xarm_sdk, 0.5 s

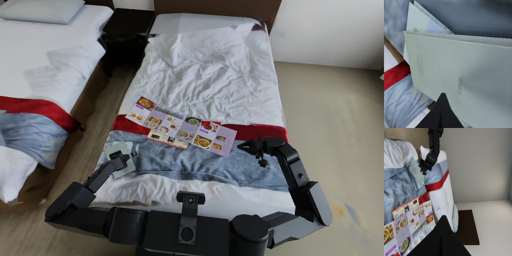R 380 -198 343, -5 99 -10, 18 11 98, 0. L 401 452 38, 49 35 -80, -67 -44 -60, 0. Camera -101 -2 1152, 57 3 -82, 9 -100 3
right.set_servo_cartesian([379.9, -198.0, 343.2, 95.9, -10.4, -178.2])
right.set_gripper_position(0)
left.set_servo_cartesian([400.8, 452.3, 37.6, -143.0, 0.9, -56.1])
left.set_gripper_position(0)

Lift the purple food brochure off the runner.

right.set_servo_cartesian([380.0, -197.9, 343.1, 95.9, -10.4, -178.1])
left.set_servo_cartesian([412.5, 455.5, 56.0, -140.6, -0.2, -55.6])
